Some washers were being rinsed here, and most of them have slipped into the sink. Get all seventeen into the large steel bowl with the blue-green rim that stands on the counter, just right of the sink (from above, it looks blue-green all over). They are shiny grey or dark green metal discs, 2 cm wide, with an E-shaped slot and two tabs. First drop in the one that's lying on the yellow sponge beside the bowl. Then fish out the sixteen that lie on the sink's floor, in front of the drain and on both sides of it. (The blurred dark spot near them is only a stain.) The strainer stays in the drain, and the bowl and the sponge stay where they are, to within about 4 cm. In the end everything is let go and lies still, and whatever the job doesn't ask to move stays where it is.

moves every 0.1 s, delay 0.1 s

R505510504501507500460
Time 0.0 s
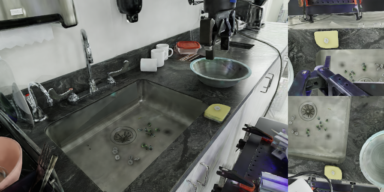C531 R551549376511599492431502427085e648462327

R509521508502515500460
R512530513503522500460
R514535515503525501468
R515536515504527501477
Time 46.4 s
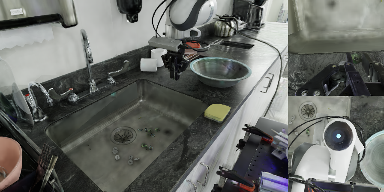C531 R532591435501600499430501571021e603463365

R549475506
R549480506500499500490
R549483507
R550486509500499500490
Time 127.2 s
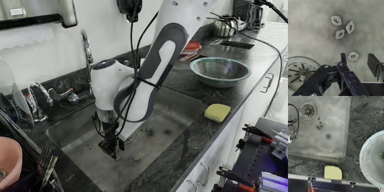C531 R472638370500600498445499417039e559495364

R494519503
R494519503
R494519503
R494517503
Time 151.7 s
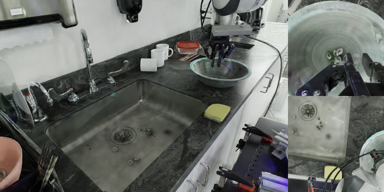C531 R579585447501600499400501502021e621458356

R526526532501497501490
R520525529501497501490
R514522525
R507514521
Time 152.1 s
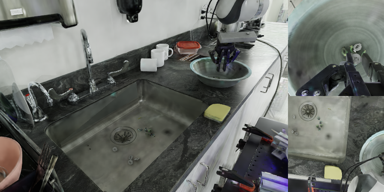C531 R588594452502600499400502501021e618459362

R505511520
R504509520501498502490
R504508520501499502490
R504507520501499502490
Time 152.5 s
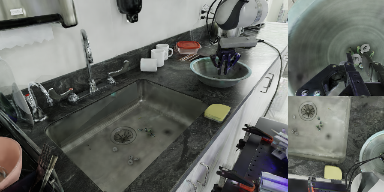C531 R590599453502600499400502501021e616460366

R503506520501498503490
R502506520501498503490
R503506520501498502490
R503505520
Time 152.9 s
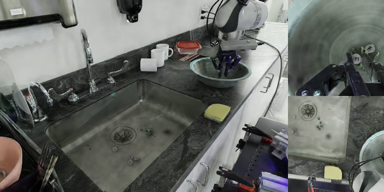C531 R591601454502600499400502501021e615461368

R501503519
R500500519
R499498519501499502490
R499497519501499503490
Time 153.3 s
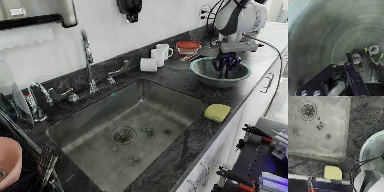C531 R592603454502600498400502501021e614462369

R499496518501499503490
R500497516
R500499510
R499501505
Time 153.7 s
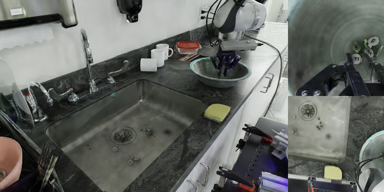C531 R592602458500600500400500501021e614462370

hold
R499500498
R499499497
R499498497
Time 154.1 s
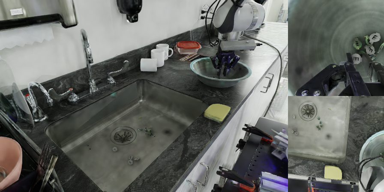C531 R592602459500600499400500500021e613463372

R499498497
R499498497
R499498497
R499498497
R499498497
R499498497
R499498497
R499498497
R499499498
R500499498
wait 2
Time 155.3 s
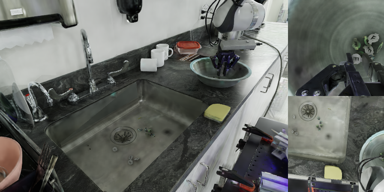C531 R592602459500600499400500500021e613462371

hold
hold
hold
hold
R500495501501500500519
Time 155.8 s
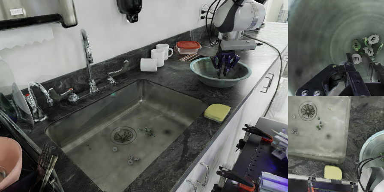C531 R592602458500600499400500500021e614462371

R500490501501500500519
R489470494501500499519
R478452486500500499511
R470448481
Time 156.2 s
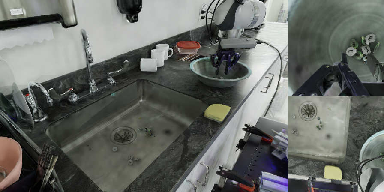C531 R590599458499600499400499500038e615461368

R467451480
R468463479
R469474479
R469484478
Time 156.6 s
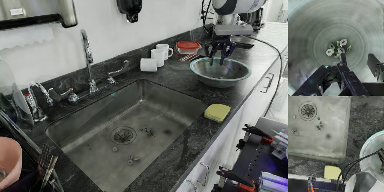C531 R579585451498600499400498499039e620458359

R468489478501501497500
R467493478501501497500
R466495478501501497500
R465497478501501497500
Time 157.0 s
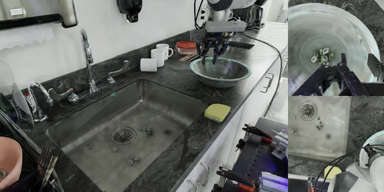C531 R567581444498600498400498499039e620458355

R465499478
R464501479
R464503479
R463505480
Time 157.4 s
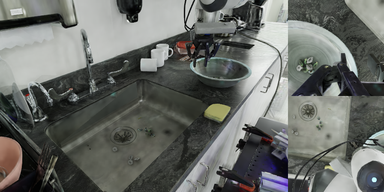C531 R556580436499600499400499499039e619458353

R462507480
R460510481
R459513483
R456516484
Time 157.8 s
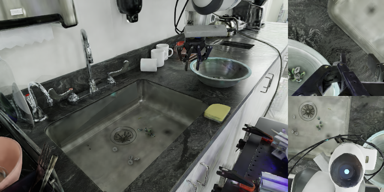C531 R544581426500600499400500498039e617458353

R454517486
R452519487
R452520487
R451521486
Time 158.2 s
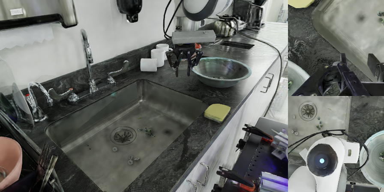C531 R533584419501600499400501498039e612459354

R451522486
R451523486
R450524486
R451526486
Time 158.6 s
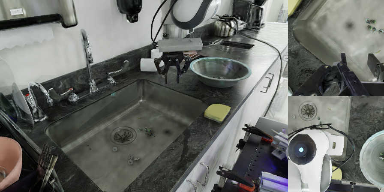C531 R524587413501600499400501498039e606460356

R451527485
R451528485
R451528486
R451529486
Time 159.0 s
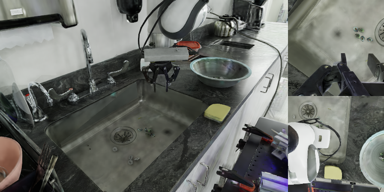C531 R512593405501600499400501499039e599463359

R451530487
R452532487
R453533488
R453534488
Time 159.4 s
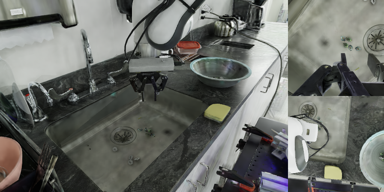C531 R500599397501600498400501499039e589467361

R453535488
R453536488
R453537488
R454539488
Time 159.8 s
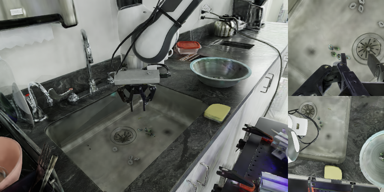C531 R490605392501600498400501499039e581472363

R455540488
R456542488
R456543489
R458545490
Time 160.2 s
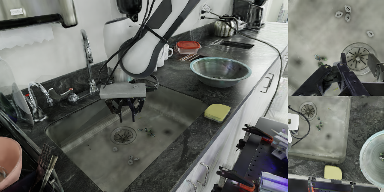C531 R480613386501600498400501499039e572479363

R459548491
R464552494
R469553497503501501500
R477545501503501501500
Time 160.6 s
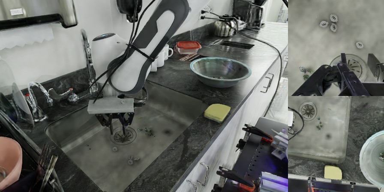C531 R472623380501600497400501499039e564487364

R483542505503500501500
R488537508503500501500
R490534509503501501500
R492532509503501501500
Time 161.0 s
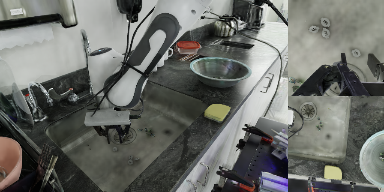C531 R469632379501600497400501499039e559494364

R492529508503500501500
R493527507503500501500
R493525506503500501500
R493521506503500501500
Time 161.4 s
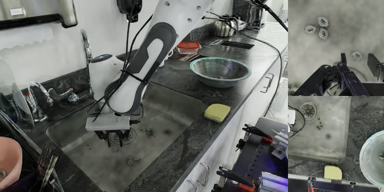C531 R469637380501600497400501499039e557498365

R493521506503500501500
R494521506503500501500
R494521507503500501500
R495519507503500500500
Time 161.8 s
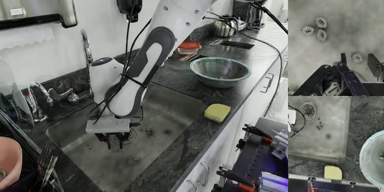C531 R468640380501600497400501499039e556499365

R495517507
R494515507503500501500
R495514506
R495513506
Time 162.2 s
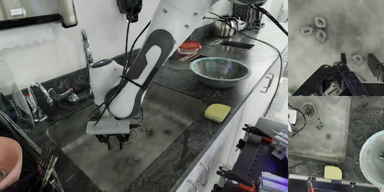C531 R468641380501600498400501499039e556500365

R496512505
R497509503
R497505502
R498501501
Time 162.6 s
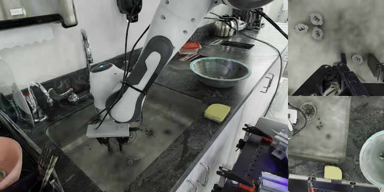C531 R467644381500600500400500499039e554503365

hold
R501497500
R502498499
R502498499
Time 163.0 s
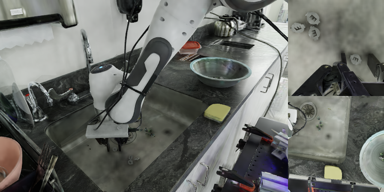C531 R466644381500600500400500499039e554503365

R503498499
R503498499
R503498499
R503498499
R503498499
R503498499
R503498499
R502498499
R502498499
R501498500
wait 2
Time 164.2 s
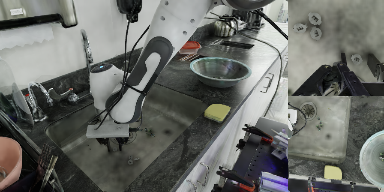C531 R467644381500600500400500499039e554503365

hold
hold
hold
R500501500500501500460
R500501500500501500460
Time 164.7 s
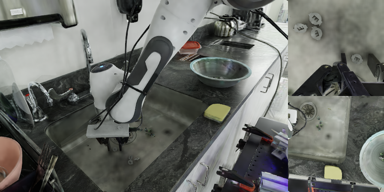C531 R467644381500600500400500499036e554502365

R500501500500500500464
R499501500500500500473
R499501500500500500479
R499501500500500500479
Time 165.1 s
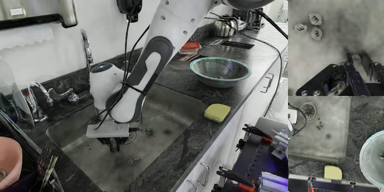C531 R467644381500600500400500500021e555502365

R499501500500500500479
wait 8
R499486500
R499471500
R509449506
R520432512499501499490
R538425519499502498490
R538443515498502498490
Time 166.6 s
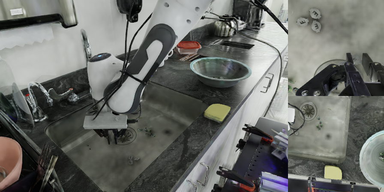C531 R467630385499600502400499501021e559495364

R548447518
R555452520497500498490
R563450525497500498490
R568447530
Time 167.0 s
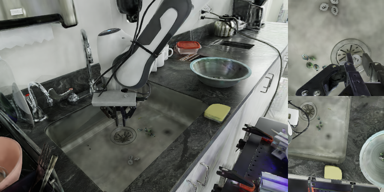C531 R476618391500600502400500504021e568483365

R554459520
R555459519498499500490
R549466514498500500490
R548469514
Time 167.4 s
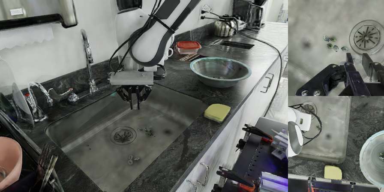C531 R490606401500600502400500506021e580473365

R547470515497500500490
R545471516
R545472517498500500490
R544473517
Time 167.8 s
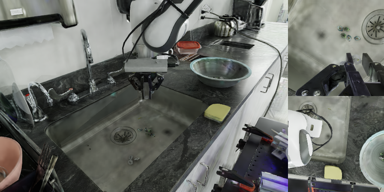C531 R503598409500600502400500508021e590467363

R544474516498500500490
R544474516
R544475516497500500490
R543476517
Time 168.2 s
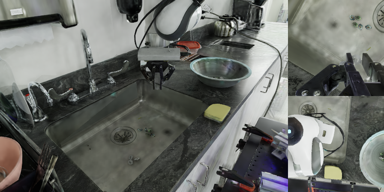C531 R512592415501600502401500510021e597464361

R543477517498500501490
R543478517
R543479517498500501490
R543480516
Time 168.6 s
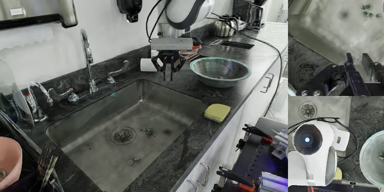C531 R524587423501600502401500513021e604461359

R543481517498500501490
R543482517
R543484518498500501490
R543485518
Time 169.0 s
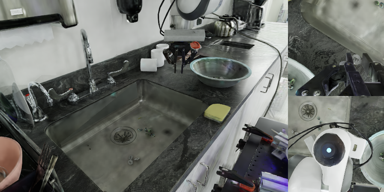C531 R537582431500600501401500516021e611459357

R543487519498500500490
R543488519
R543490520499499500490
R543492520499499500490
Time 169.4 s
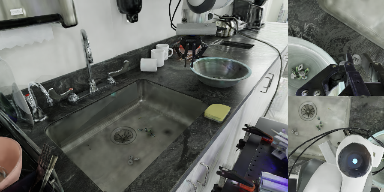C531 R548579438500600501402500518021e615459357

R544495521
R544498521499499500490
R544502521
R543505521499499500490
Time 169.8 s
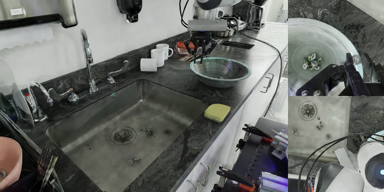C531 R558579445500600500402500520021e617458357

R541511521
R538516522500499500490
R534525522
R530532522501499500490
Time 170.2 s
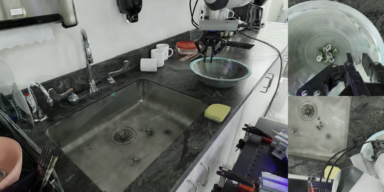C531 R572582451500600499403500523021e618459360

R523537518
R517537515500499500490
R511533512
R506523509
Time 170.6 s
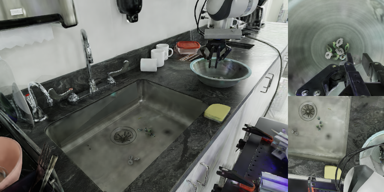C531 R578591455502600499403502524021e615460364

R503519508501499502490
R502516507
R502515506
R503514505
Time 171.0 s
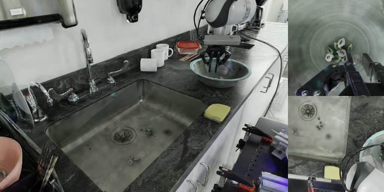C531 R579596456502600500403502525021e612461368

R503513505
R503513505
R503513505500499501490
R503512504
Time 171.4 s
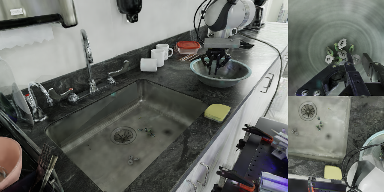C531 R580600457502600500403502525021e611462370

R502509504
R501506504
R500504505
R500503505
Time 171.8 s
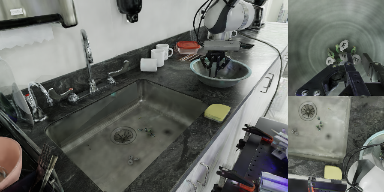C531 R580602457502600499403502525021e610463371

R500502504
R500502503
R499501501
R498500501
